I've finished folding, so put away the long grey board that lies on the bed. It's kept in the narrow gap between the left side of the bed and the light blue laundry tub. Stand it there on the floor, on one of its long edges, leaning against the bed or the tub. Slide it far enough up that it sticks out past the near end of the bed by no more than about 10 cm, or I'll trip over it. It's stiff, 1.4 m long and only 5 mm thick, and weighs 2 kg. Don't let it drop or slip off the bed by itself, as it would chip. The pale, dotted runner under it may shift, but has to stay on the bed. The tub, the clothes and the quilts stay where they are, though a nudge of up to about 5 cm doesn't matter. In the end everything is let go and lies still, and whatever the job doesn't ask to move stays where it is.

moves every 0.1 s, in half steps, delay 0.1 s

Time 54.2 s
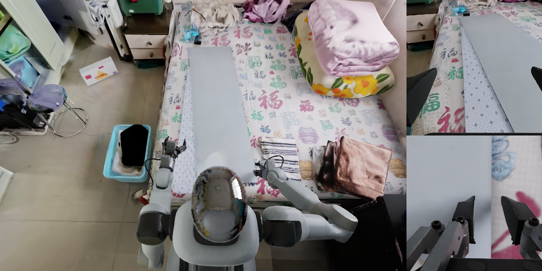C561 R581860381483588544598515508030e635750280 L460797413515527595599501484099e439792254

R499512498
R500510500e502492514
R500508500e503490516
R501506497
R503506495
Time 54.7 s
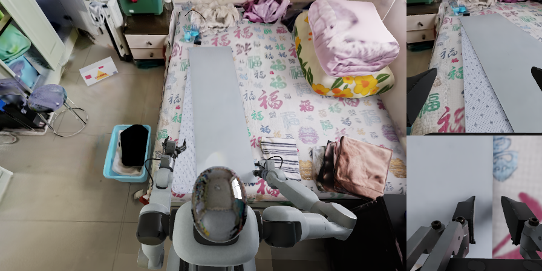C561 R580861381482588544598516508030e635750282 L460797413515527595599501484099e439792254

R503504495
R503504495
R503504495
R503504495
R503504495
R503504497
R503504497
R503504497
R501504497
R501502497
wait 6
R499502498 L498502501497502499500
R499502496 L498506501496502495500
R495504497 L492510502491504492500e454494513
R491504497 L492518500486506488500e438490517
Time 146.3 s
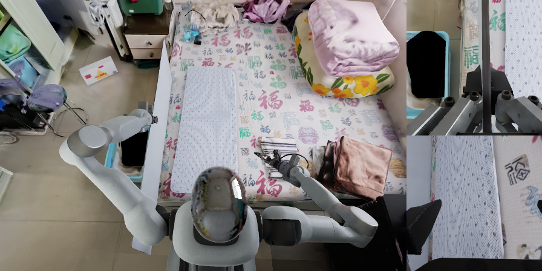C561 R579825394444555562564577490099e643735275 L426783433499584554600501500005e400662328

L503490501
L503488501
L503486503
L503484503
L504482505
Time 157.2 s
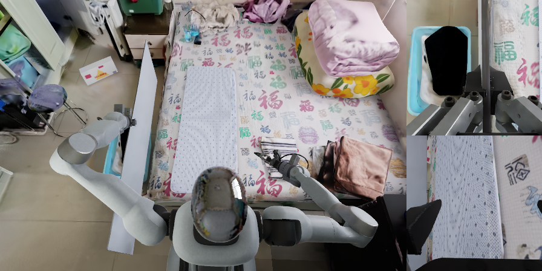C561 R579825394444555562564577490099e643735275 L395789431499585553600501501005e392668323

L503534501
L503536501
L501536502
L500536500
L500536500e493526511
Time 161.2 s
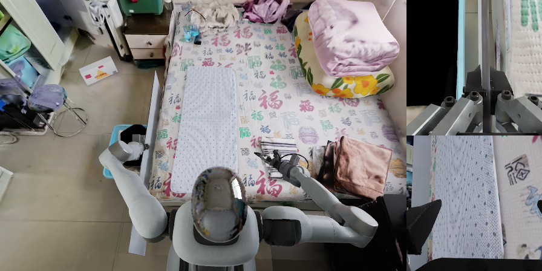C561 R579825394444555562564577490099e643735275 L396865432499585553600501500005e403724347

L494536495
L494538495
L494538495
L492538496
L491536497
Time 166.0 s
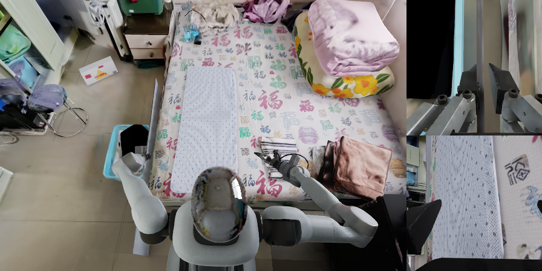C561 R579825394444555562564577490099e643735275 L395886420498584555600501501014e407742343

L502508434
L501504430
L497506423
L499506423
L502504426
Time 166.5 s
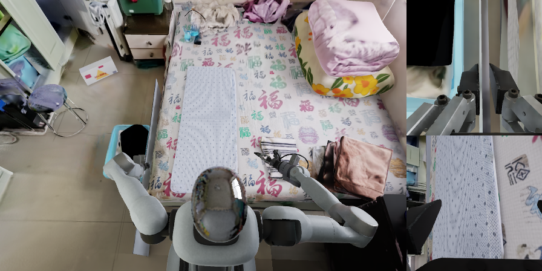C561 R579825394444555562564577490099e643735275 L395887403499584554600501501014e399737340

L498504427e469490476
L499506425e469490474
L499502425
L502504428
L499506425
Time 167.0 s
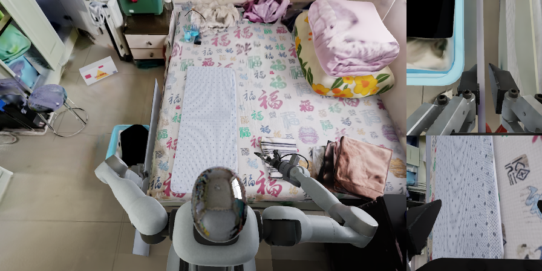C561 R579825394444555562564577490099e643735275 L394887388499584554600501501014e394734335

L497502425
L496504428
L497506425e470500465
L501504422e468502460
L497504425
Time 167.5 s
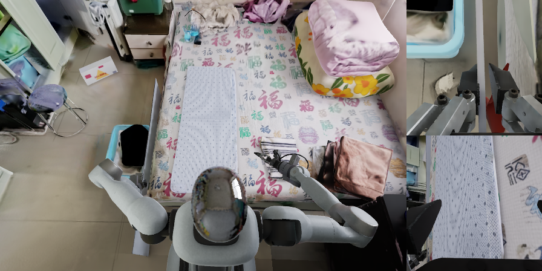C561 R579825394444555562564577490099e643735275 L393887369499584554600501501014e388734329

L502504432
L500502439
L495504439e472504458
L497504457e472504457
L496502468
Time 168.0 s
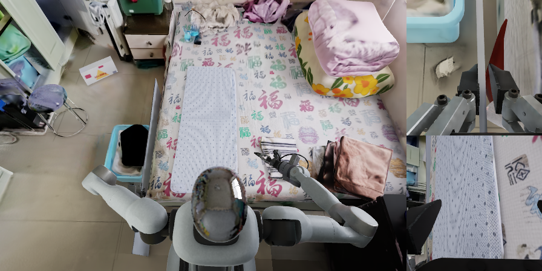C561 R579825394444555562564577490099e643735275 L393887358499584554600501501014e384734323

L500502473
L498502473
L498502473e483504467
L497502478e480502462
L495502483
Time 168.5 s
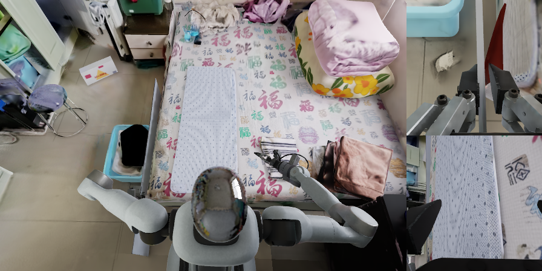C561 R579825394444555562564577490099e643735275 L393887352499584554600501501014e380734317

L500502485
L499502484
L498502482e487502473
L496502487e488502474
L495502491
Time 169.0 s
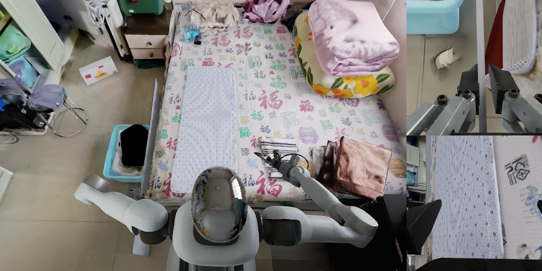C561 R579825394444555562564577490099e643735275 L393887350499584554600501501014e379735314

hold
hold
L499500498500500500486
L499500498500500500486
L499502498500500500492
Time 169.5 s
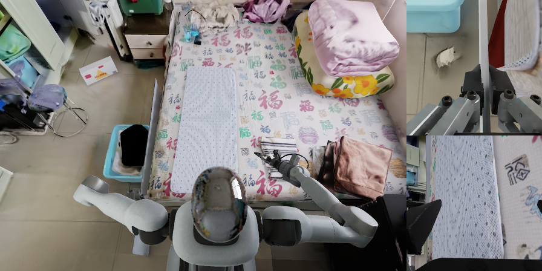C561 R579825394444555562564577490099e643735275 L394887350499584554600500501005e378735313

L493502498501500502495
L493500498501500502495
L493500498498500501495
L496500499
L495502497
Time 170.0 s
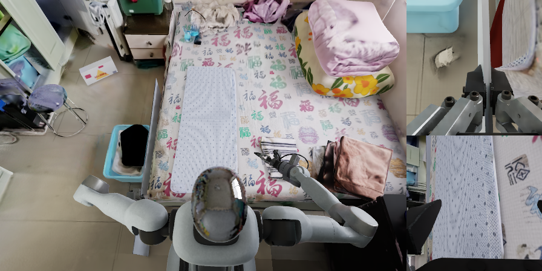C561 R579825394444555562564577490099e643735275 L394887350500584554600500500005e378735313

L496500499
L497500499
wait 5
L497500499
L497498499
L497494499
L497490499e488494476
L499484503e485490471
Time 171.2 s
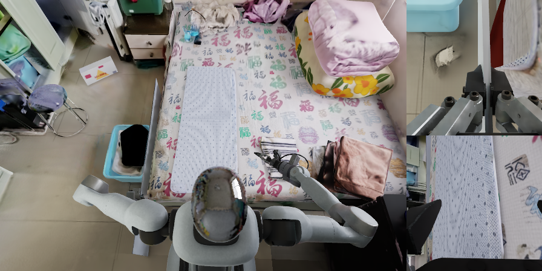C561 R579825394444555562564577490099e643735275 L392887349499585552600501500005e377733311

L502482508
L512480526
L515476539506500498495
L514476557508500498495
L511476570508500498495e496494495
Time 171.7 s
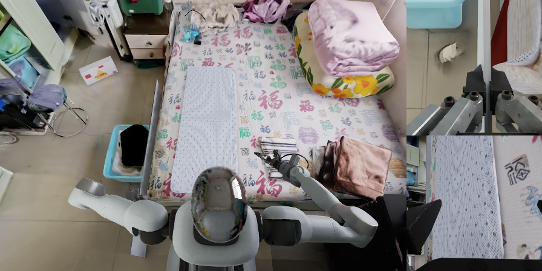C561 R579825394444555562564577490099e643735275 L392885349498586550600502501005e375731309

L512478584508500498495e499496498
L510478593510500499495
L510480598510500499495
L512480603510500499495
L513478607510500499495
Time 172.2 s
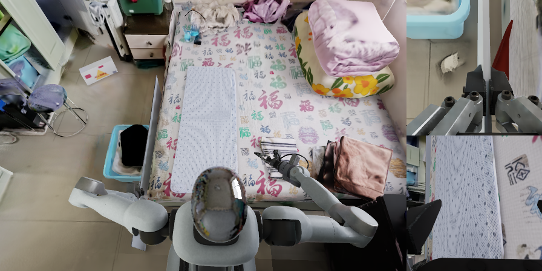C561 R579825394444555562564577490099e643735275 L391884364497586550600503501005e377731312

L513478607510500497495
L512478605508500498495
L512476605508502500495
L514476605510502499495
L514476605510502499495
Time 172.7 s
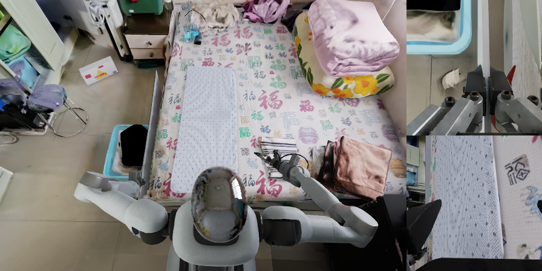C561 R579825394444555562564577490099e643735275 L391883379496587550600504501005e380732317

L515476607510500499495
L515474607510500497495
L515474607510500497495
L510474606510502499495
L511474608510502499495
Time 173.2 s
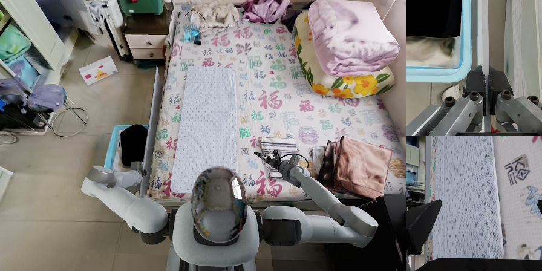C561 R579825394444555562564577490099e643735275 L391883397495587549600505501005e385735324

L513472607510502499495
L515472607510500499495
L514472598510500499495
L513472580510500499495e514510512
L510474570510502497495e511508509
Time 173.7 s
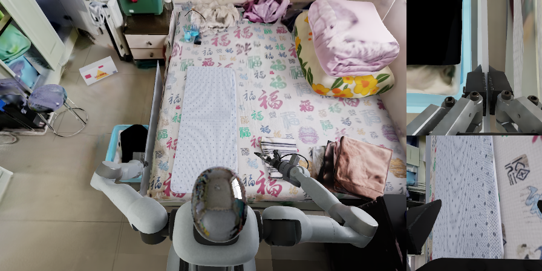C561 R579825394444555562564577490099e643735275 L392882410494586550600506501005e390738330

L510478564510500497495
L511478562508500500495
L515478554508500498495
L511478549508502498495
L511476549510502497495
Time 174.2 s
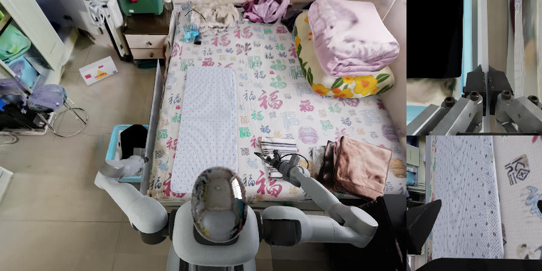C561 R579825394444555562564577490099e643735275 L391881416494586550600506501005e393740332

L514478550508500498495
L516478550508500498495
L515478548508500498495
L512478544510502497495
L513478540510502497495
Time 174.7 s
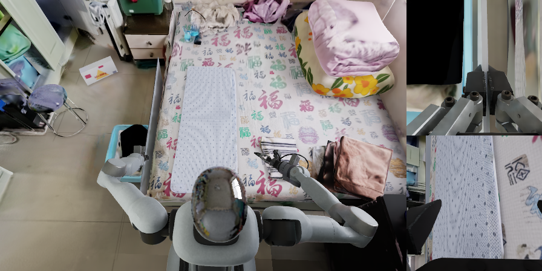C561 R579825394444555562564577490099e643735275 L391881419494586550600506501005e394741333

L513478536508500498495
L515478535508500498495
L515478535508500498495
L515478533508502498495
L513478534508502498495
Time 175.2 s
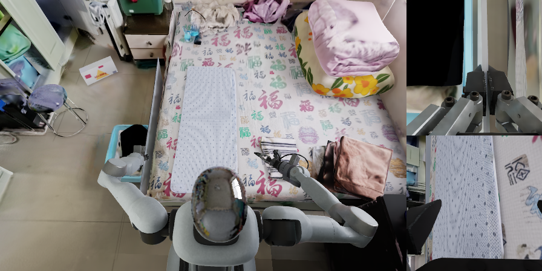C561 R579825394444555562564577490099e643735275 L391881420494586550600506501005e395741333

L512482530508502498495
L511488522506500498495
L507494510
L506498505
L504498501
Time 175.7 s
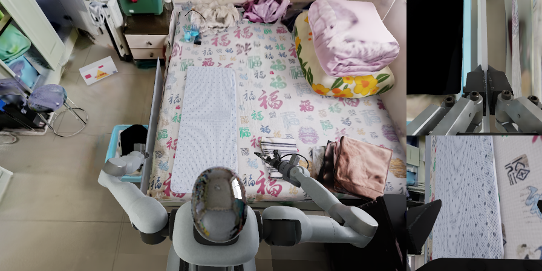C561 R579825394444555562564577490099e643735275 L392879424495585553600505501005e395741334

L504498501
hold
hold
hold
L500504500
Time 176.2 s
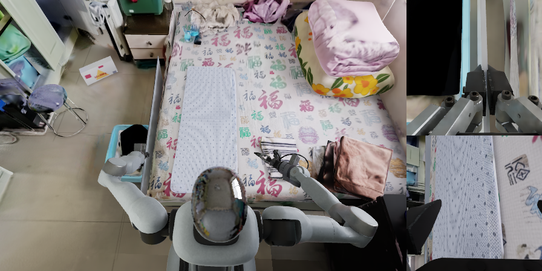C561 R579825394444555562564577490099e643735275 L393878424495584553600505501005e395741334

L500506500
L499512498
L503518497
L509520495499502503495
L515518495499502504495
L521514493498502507495
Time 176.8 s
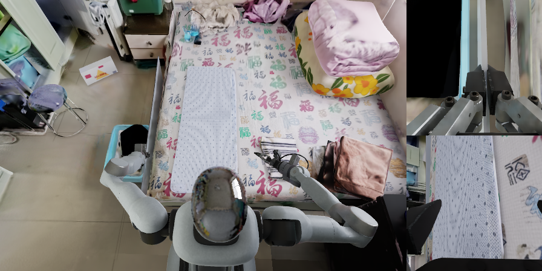C561 R579825394444555562564577490099e643735275 L394881425494584554600506501005e397743334

L522512491498502507495
L520510490
L518510490497502503495
L516508491497502505495
L518510490497502505495
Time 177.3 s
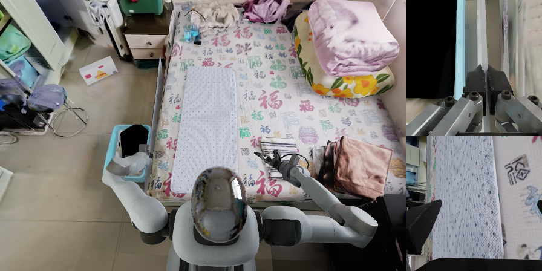C561 R579825394444555562564577490099e643735275 L398881425491583554599510501005e398743335

L514508491
L512508492
L512508492497502503495
L512508490
L510508491
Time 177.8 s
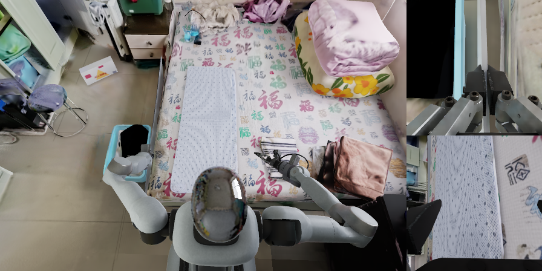C561 R579825394444555562564577490099e643735275 L399881425489583554599512501005e399743336

L508508491
L508508491
L508508491
L508508491
L506508492
L506506492
L504506492
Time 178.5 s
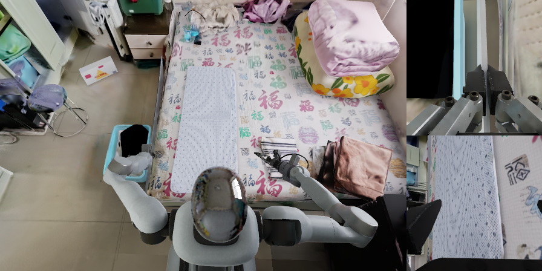C561 R579825394444555562564577490099e643735275 L400882425489583554599513500006e399743336

L503506495
L501504496
L501502496
L501502497
L501502497
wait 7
L499502498500500500514
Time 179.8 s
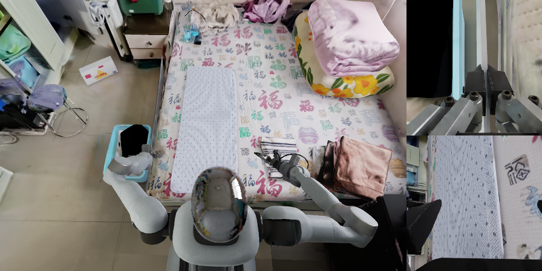C561 R579825394444555562564577490099e643735275 L400882424489584554599513500006e399743336

L499502498500500500507
L497500499500500500505
L489500499
L489500499
L489500499
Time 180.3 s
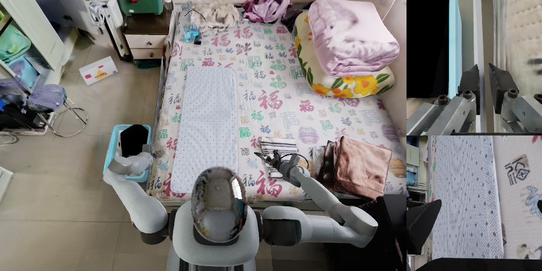C561 R579825394444555562564577490099e643735275 L401882424491584554599512499013e399743336

L494498500
L498496501
L504492499501500504500
L510490499
L516490499499500504500
L518490498
L521490500
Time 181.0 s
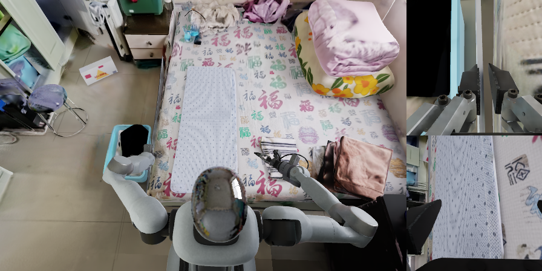C561 R579825394444555562564577490099e643735275 L404880424487583554599515500013e399741337

L519492500501502502500
L510494499
L506496498
L506496498
hold
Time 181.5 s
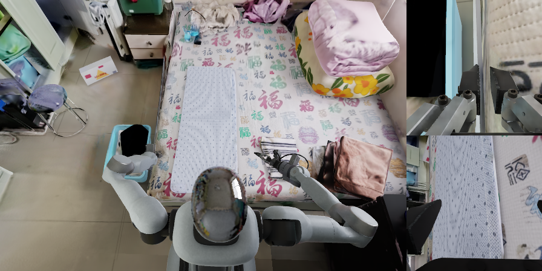C561 R579825394444555562564577490099e643735275 L407879424487583554599515500013e399740337

hold
L496500499
L496500499
L496500499
L496500499
